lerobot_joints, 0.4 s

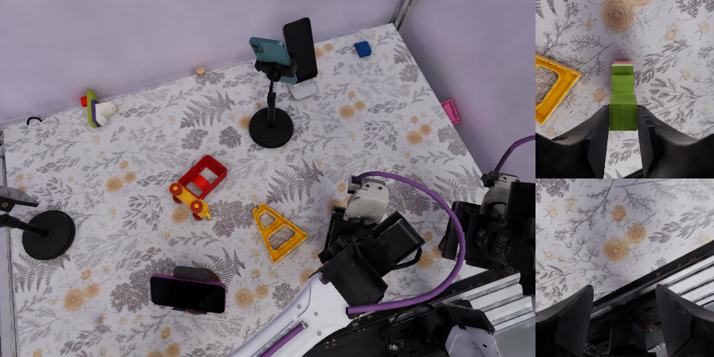R joints -28 49 45 -64 1 2, 137 -380 129, 33 -20 -92, -51 -86 0, 61. L joints -71 131 120 -52 -21 -36, 216 -179 113, 48 -29 -83, -50 -87 1, 24. Camera 149 -6 782, 33 -10 -94, -30 -95 0
{"right_j1.pos": -28.2, "right_j2.pos": 48.9, "right_j3.pos": 44.7, "right_j4.pos": -63.6, "right_j5.pos": 1.1, "right_j6.pos": 2.3, "right_grip.pos": 68, "left_j1.pos": -71.0, "left_j2.pos": 131.2, "left_j3.pos": 120.4, "left_j4.pos": -52.2, "left_j5.pos": -20.8, "left_j6.pos": -35.9, "left_grip.pos": 27}

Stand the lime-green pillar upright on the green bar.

{"right_j1.pos": -28.2, "right_j2.pos": 48.9, "right_j3.pos": 44.7, "right_j4.pos": -63.6, "right_j5.pos": 1.1, "right_j6.pos": 2.3, "right_grip.pos": 69, "left_j1.pos": -71.0, "left_j2.pos": 130.9, "left_j3.pos": 115.6, "left_j4.pos": -47.4, "left_j5.pos": -21.3, "left_j6.pos": -35.7, "left_grip.pos": 0}
